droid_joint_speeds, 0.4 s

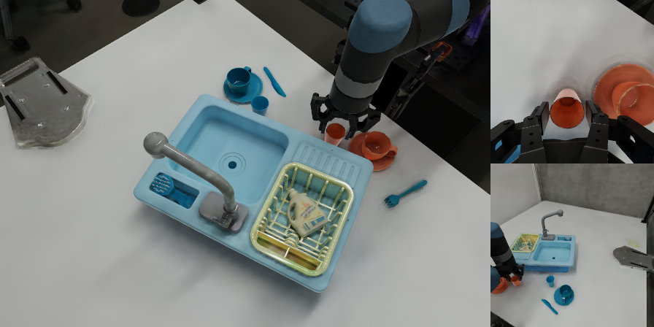R joints -195 -61 141 -170 -90 135, 395 35 59, 0 0 -100, -50 87 0, 45. Camera 795 203 685, -29 -34 -89, -74 67 -2

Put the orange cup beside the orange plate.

[0.00, -0.05, 0.00, 0.05, 0.00, 0.00, 0.00]
